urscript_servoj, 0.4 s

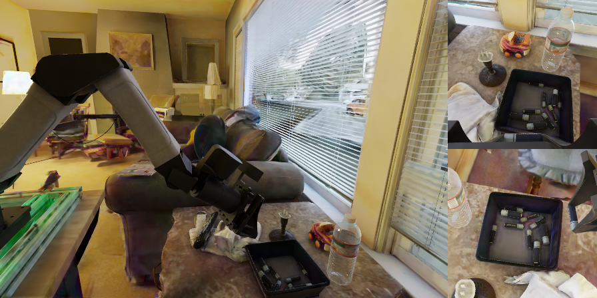R joints -7 133 74 23 -13 -9, 547 -35 157, 81 13 -58, 15 -99 -1, 48. Camera 347 -487 500, 27 93 -26, 96 -27 3
servoj([-0.1217, 2.3231, 1.2924, 0.3999, -0.2259, -0.1499])
rq_move(90)

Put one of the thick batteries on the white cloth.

servoj([-0.0993, 2.4403, 1.1388, 0.6895, -0.1625, -0.0999])
rq_move(104)
